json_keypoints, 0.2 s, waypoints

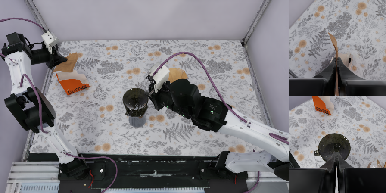R 212 14 324, 64 71 -30, 75 -67 2, 0. L 446 385 234, 57 -69 -45, -79 -60 -9, 1. Camera -160 11 953, 49 2 -87, 0 -100 -2
{"right": {"points": [134.9, -70.5, 359.9, 203.9, 21.1, 323.3, 219.2, 7.5, 323.7]}, "left": {"points": [377.4, 467.9, 287.4, 437.9, 379.2, 232.9, 454.4, 391.8, 234.7]}}

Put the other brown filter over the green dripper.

{"right": {"points": [136.4, -67.6, 357.5, 207.9, 23.4, 324.1, 222.8, 9.4, 324.2]}, "left": {"points": [347.5, 440.9, 315.7, 415.7, 351.4, 272.8, 430.5, 364.8, 272.8]}}
